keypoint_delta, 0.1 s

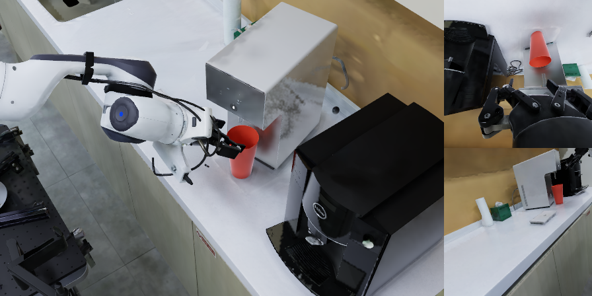R 26 945 839, 65 64 40, -53 0 85, 84. Camera 1193, 0 76 65, 100 0 0

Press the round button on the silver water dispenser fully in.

R512479504506495498501495506
